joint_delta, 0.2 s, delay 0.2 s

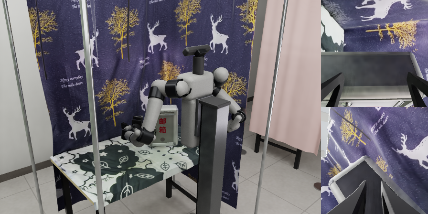R joints 40 45 -19 -109 101 -44 -77, 302 -209 207, 74 15 65, 65 -40 -65, 19. L joints 11 38 -13 -104 104 41 -21, 433 59 196, 55 -84 2, 0 2 100, 84. Camera -1025 1100 959, 72 -60 -34, -64 -77 0

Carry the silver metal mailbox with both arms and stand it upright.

R491499488521493505515499 L489485492500497489517501
